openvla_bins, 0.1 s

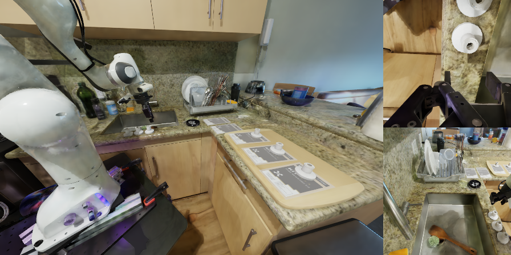R -245 -52 707, 23 83 50, -26 -44 86, 51. Camera 534, -2 -89 -46

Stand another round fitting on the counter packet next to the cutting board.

126 128 129 128 128 128 154
